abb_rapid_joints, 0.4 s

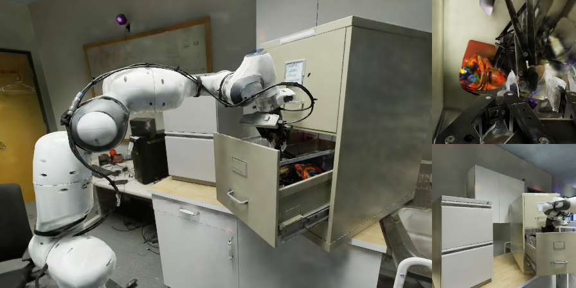R joints 4 8 -37 -86 14 115 -24, 611 -327 370, 42 -9 -90, 21 98 0, 32. Camera -165 -553 590, 81 53 -24, 54 -84 -5
MoveAbsJ [3.8,7.5,-37.1,-86.1,13.6,115.1,-23.5], vmax, fine, tool0;
g_MoveTo 32.4;

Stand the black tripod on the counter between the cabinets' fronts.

MoveAbsJ [4.0,7.1,-37.1,-86.5,13.2,115.1,-23.2], vmax, fine, tool0;
g_MoveTo 0.2;
